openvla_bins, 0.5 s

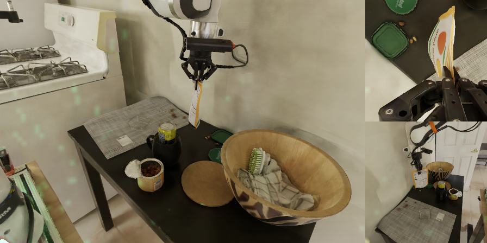R 54 -130 734, -6 86 50, -100 -2 -8, 5. Camera 514, 4 -84 -54

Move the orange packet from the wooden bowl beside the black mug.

124 160 152 128 128 127 1
